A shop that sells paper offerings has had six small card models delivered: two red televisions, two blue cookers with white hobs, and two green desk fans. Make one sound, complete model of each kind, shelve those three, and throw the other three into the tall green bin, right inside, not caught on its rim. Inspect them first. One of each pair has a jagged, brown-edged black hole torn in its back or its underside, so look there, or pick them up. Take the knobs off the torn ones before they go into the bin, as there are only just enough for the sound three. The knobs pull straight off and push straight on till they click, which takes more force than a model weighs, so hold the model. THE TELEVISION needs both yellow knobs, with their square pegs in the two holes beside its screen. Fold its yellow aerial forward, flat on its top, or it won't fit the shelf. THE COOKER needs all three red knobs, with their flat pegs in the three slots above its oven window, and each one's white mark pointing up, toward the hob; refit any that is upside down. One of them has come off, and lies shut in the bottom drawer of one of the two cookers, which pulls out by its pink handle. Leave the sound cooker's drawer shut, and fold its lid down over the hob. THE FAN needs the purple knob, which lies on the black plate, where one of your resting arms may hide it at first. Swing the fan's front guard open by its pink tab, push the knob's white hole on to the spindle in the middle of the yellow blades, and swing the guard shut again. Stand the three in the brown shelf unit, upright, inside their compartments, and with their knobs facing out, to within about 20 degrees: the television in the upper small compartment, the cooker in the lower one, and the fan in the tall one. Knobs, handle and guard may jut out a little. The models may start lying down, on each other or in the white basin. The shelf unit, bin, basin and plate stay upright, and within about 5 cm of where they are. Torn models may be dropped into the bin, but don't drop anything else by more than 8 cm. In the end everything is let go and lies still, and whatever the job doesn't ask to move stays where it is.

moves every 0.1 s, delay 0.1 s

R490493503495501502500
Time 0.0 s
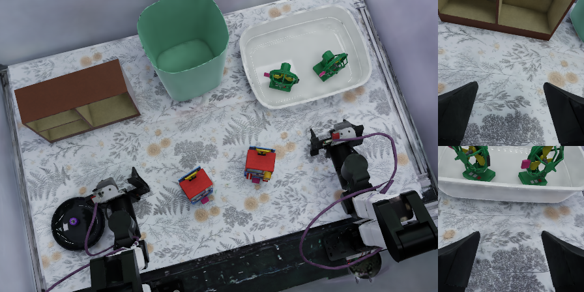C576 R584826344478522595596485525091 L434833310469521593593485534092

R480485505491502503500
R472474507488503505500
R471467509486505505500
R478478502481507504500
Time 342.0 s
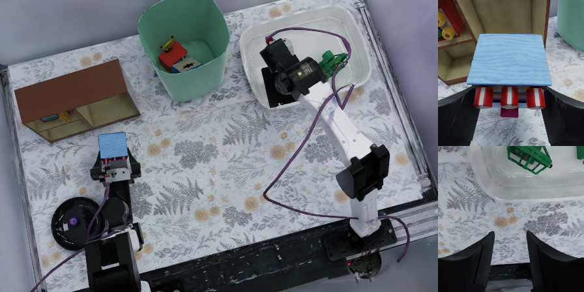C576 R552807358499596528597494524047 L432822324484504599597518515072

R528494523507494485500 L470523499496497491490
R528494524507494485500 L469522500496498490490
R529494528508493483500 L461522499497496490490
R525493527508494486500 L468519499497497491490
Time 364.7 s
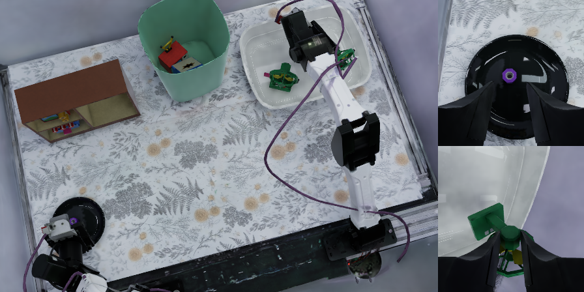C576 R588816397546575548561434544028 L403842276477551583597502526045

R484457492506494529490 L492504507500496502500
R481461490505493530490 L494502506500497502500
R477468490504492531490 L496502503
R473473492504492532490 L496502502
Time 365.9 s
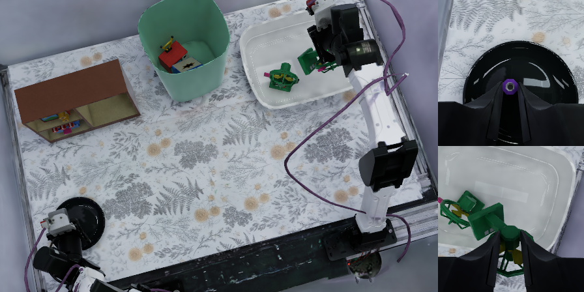C576 R576797392477579556587492548028 L400844279473551582596503529020

R465458494508489534490 L501500500500500500482
R465455494509489534490 L501501499500500500482
R466452494509488534490
R466450493509488534490
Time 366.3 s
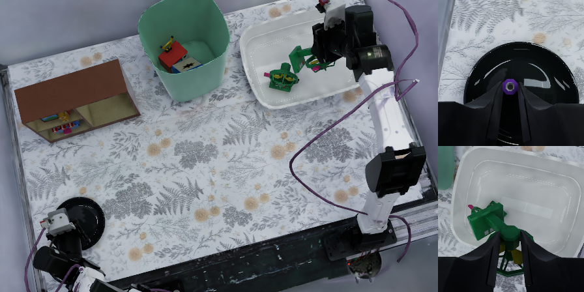C576 R572794390458570557586511550028 L400844279473551582596503529020

R467448492510488535490 L502495499
R467447491510487535490 L502489499
R468445489510486534490 L501480502
R469441490510486534490 L500473504
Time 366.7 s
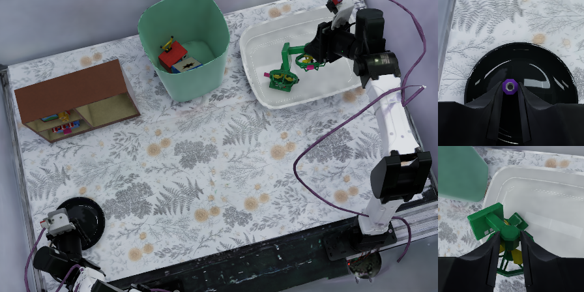C576 R566788389438554557578533554028 L400842279473551582596504529020

R471440489510485533490 L499469506
R472440486510485533490 L501471506
R475440485510485531490 L504483502498500496490
R477442484509485528490 L505494499497499495490
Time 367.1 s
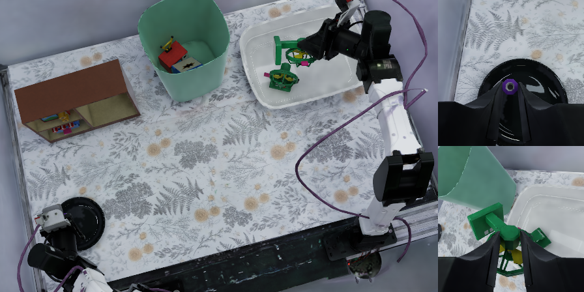C576 R561781389423533554563551558028 L399832282472548583596506529020

R481443484510486524490 L505502497497499495490
R484447484510487520490 L504503497498499496490
R488455484509488516490 L502500499
R490460484508489514490 L501498499
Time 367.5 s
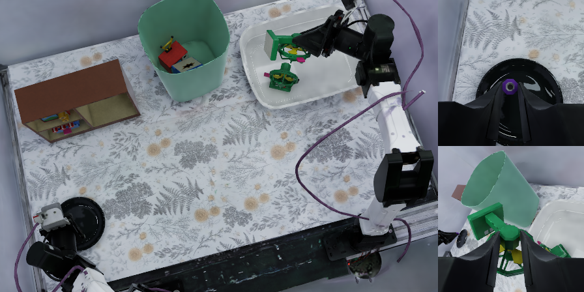C576 R556772388414513550546562563028 L400832282473550582596504529020

R492464484508490512490 L501498499
R493468485507490511490 L500497500
R493471485506491510490 L499497500
R495474487506492507490 L499497501
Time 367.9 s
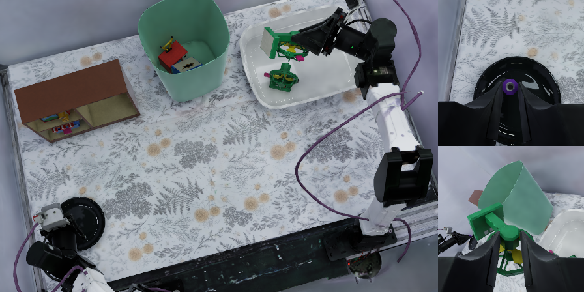C576 R554767387412503547537565566028 L400832282474551582596502529020

R496482489505493504490 L499498501
R497487490504494502490
R498490491504495501490
R498492492504496500490
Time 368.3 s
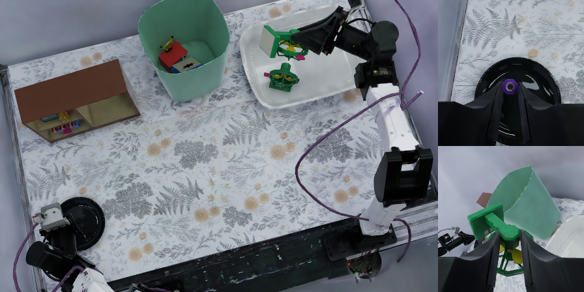C576 R554763386410498544532565569028 L400832282473551582595503530020

R498493493504496500490
R499494494503496500490
R499495495502497500490
R500496497
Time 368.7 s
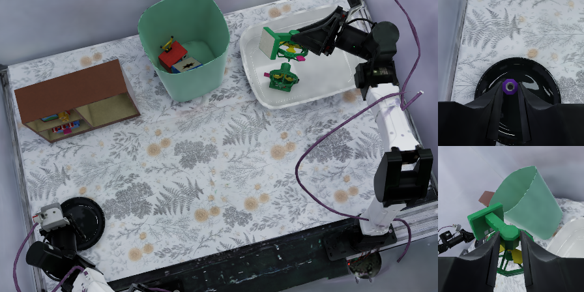C576 R553762385409497542530564571028 L400832282473551582596503529020

R500497499
R501497500
R501497500
R501497501
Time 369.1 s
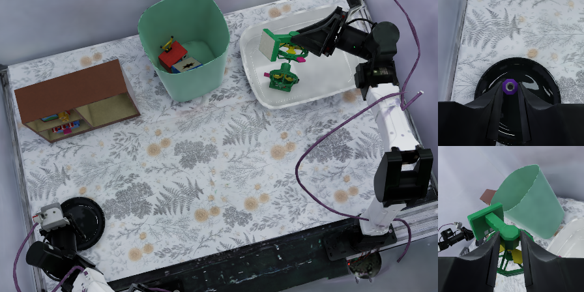C576 R553762384408497540529564572028 L400832282473551582596503529020

R500497500
R500497500
R500497500
R499497500
R500497500
R500497500
R500497500
R499497499
R500497500
R500497500
R500497500
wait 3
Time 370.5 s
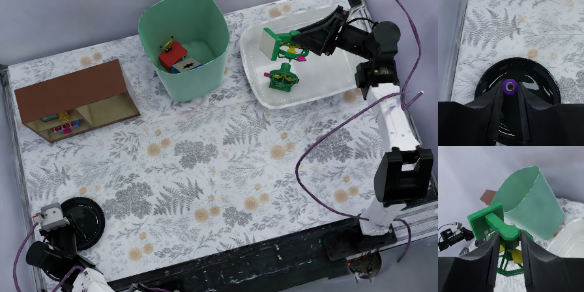C576 R553761384409496540529563572028 L400832282473551582596503529020

hold
R495510493493501498490 L507500505494501497490
R491519487486502496490 L514499511489501495490
R487527481480504494490 L521500515484502492490
R485536478476504492490 L526504512481500489490
R481546476473504490490 L528511505478498486490
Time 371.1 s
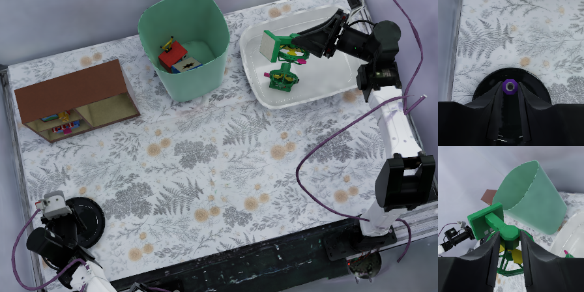C576 R553761381410502543532569564028 L403828288477555580597505525020

R481554477471504489490 L529516501476496485490
R484559477469504489490 L530520498475496485490
R486559475469504488490 L531522497474496485490
R486556473470503488490 L532521496474496486490
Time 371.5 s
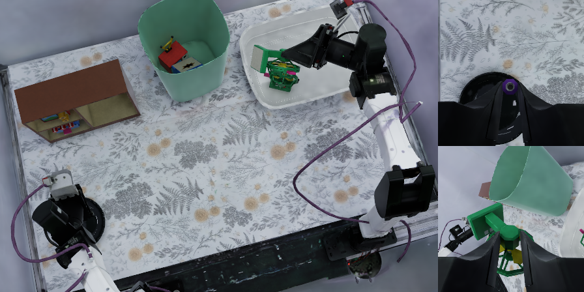C576 R547770376412518544539580545028 L410826294482568571597502522020

R486553471471503488490 L533518496474496487490
R486549470472502488490 L535517497474495488490
R487546469472502488490 L537517496473495488490
R488544470472502489490 L541518496472495488490
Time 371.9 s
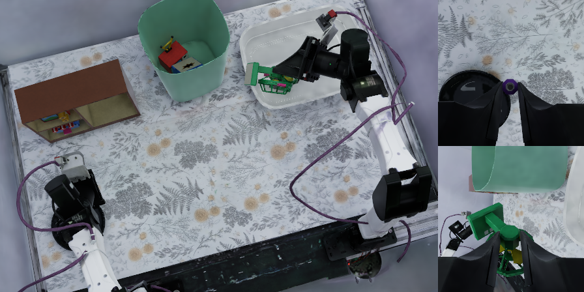C576 R543784368417540539549585519028 L422827300490583556598497522020

R487540471473502490490 L543519496470495489490
R490531478479502492490 L534517491474495491490
R489529480480502493490 L535517489474495492490
R489530481479501492490 L537517488474494493490
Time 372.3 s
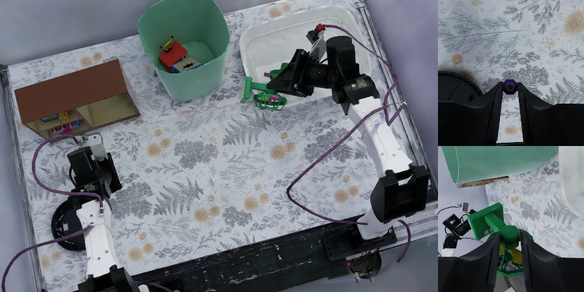C576 R541791361421552532555583502028 L433828304496591541597494522020

R489529483481501493490 L533516488476494494490
R488534481478501492490 L538517490475496494490
R487540478475501491490 L539517488474495494490
R489539481477501492490 L529514486477495495490
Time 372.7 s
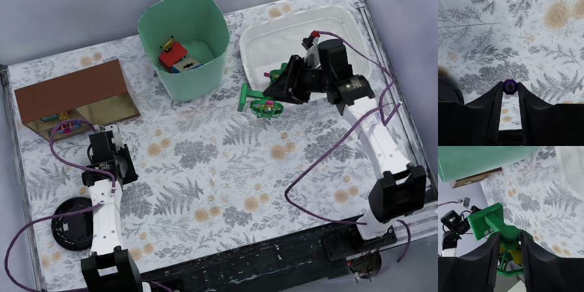C576 R539794356425560526560580490028 L444830307500596527597493524020

R488540479476501492490 L532515486477495496490
R488540476474501491490 L535516484475495496490
R487541473472501490490 L538516486475496496490
R485544470470501489490 L539517487475496497490
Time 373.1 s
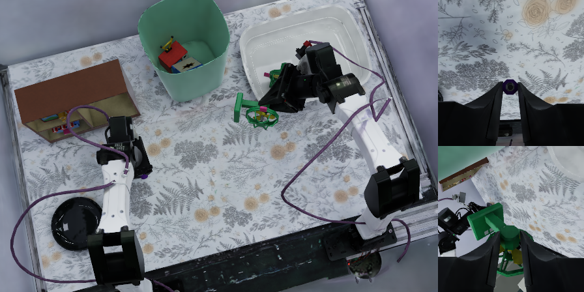C576 R536803350430570515565571472028 L456832311504599512596493527020

R487545468468502488490 L536517482475496497490
R488544467468502487490 L533515481476496497490
R488542467468502487490 L531515482477496497490
R489541466468502487490 L531516481477496497490
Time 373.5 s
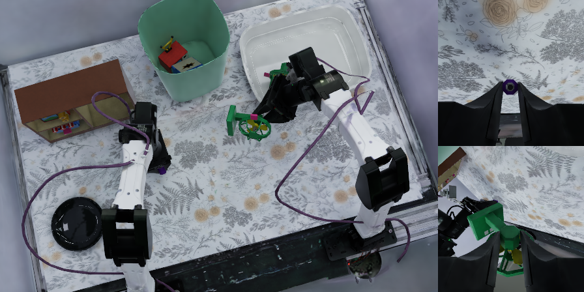C576 R533812343436577498570556456028 L467836313505600499596495528020

R492534472475501490490 L521512479480496498490
R496526479481501493490 L519511478480496498490
R499518485487500495490 L517510478481497498490
R499515489490500497490 L516508480482498498490
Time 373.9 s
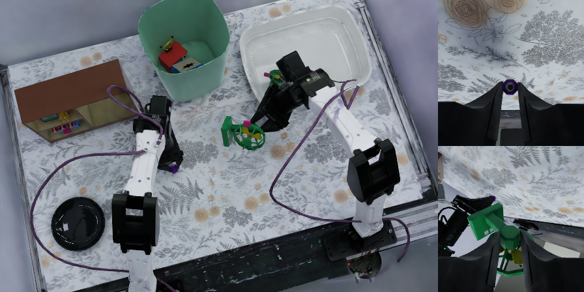C576 R531817338441580488572545447028 L474839314507599492595496530020

R499515490491499497490 L511513478484498499490
R499515490492499497490 L505514476486498499490
R498514491493499498490 L502514476487499500490
R498510492495499499490 L499515476487499500490
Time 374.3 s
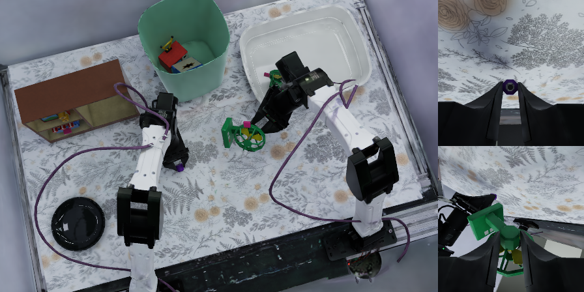C576 R531819337443580484572541444028 L478841315508599488595496532020

R498504494497499500490 L499518475487499500490
R500502496 L498519475487499500490
R500501497 L499518475488500500490
R500501498 L499517476488500500490
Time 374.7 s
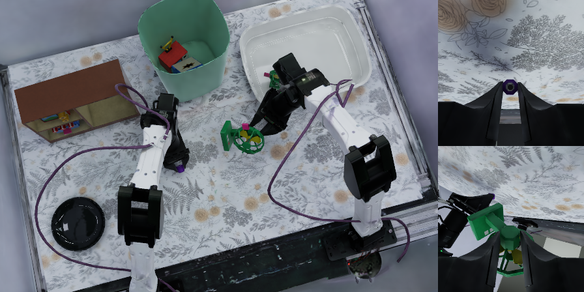C576 R531820336443580483573540444028 L478842314508599487595496532020

R500501498 L499516477488500500490
R500502498 L499515477488500500490
R501502498 L498513476488500500490
R501502499 L498512476488500500490
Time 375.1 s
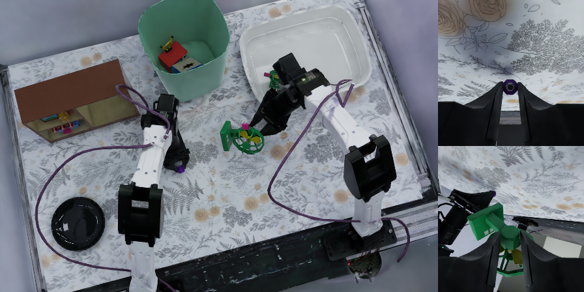C576 R531820335443580482573540444028 L478844314508599487595497532020

R501502499 L498511476488500500526
L499511476488500500526
L499510478489500500524
L499506483492500500500
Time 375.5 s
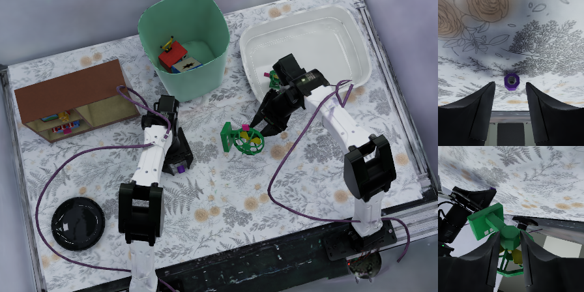C576 R531820335443580481573539444028 L477846312508598483595498532044

L499500488495500500500
L499497494
L500496498
L500497500
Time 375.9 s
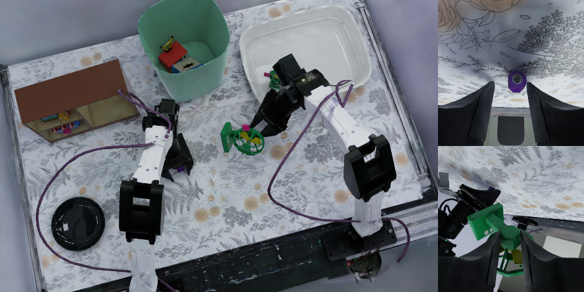C576 R531820335443580481573539444028 L477848309508597477595500533045

L500497501
L500497502
L500497502
L500497502
L500498502
L500498502
L500498502
L500498502
L500498502
L500498502
L500498502
L500498502
L500498502
L500498502
L500498502
L500498501
L500498501
L500498501
hold
